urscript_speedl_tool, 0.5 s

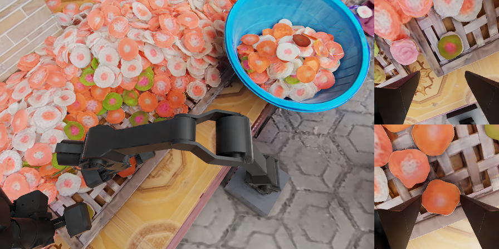R -184 668 162, -7 99 12, 88 0 47, 61. L -302 606 -16, -1 100 1, 92 1 39, 74. Camera 696, 0 92 40, 100 0 0

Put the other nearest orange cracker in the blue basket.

speedl(in_tool([0.008, -0.002, -0.047, 0.00, 0.00, 0.00]), a=5) # right
rq_move(83) # right
speedl(in_tool([0.000, 0.000, 0.000, 0.00, 0.00, 0.00]), a=5) # left
rq_move(35) # left
